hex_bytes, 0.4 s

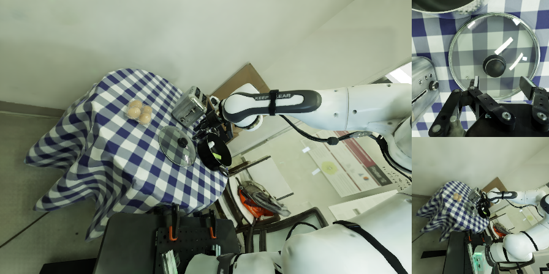R 278 342 524, 0 100 1, -9 1 -100, 72. Camera 461, 48 45 76, 68 -73 0

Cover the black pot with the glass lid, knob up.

8018128EB8008008002F1
